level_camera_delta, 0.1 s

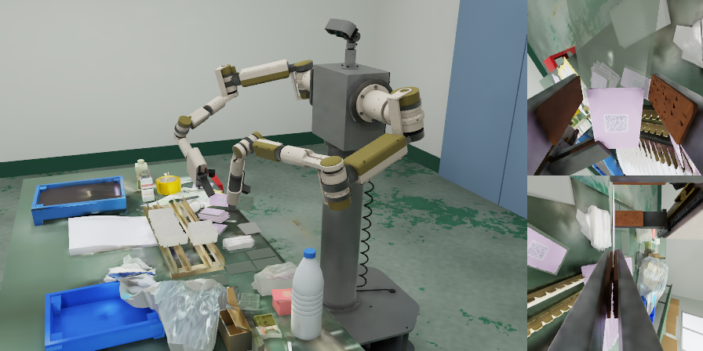R -198 724 1790, 47 55 -69, 12 -81 -57, 1. L -114 741 1765, -12 81 57, -8 57 -82, 62. Camera 880, 0 34 94, 100 0 0

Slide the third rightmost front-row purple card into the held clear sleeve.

R520504502500500500499 L500500500500500500490
